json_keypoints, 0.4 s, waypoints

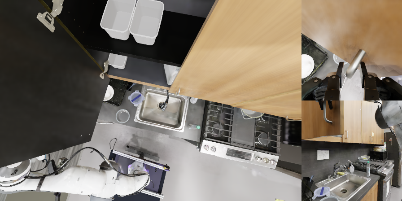R 289 399 613, 36 -53 -77, -82 -57 0, 30. Camera 460 -4 1379, 18 5 -98, 27 -96 0
{"arm": {"points": [245.7, 462.2, 704.4, 310.0, 412.8, 612.5, 268.7, 384.3, 612.6]}}

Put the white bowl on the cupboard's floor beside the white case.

{"arm": {"points": [210.7, 482.2, 672.9, 286.3, 441.5, 583.4, 237.7, 402.6, 581.8]}}
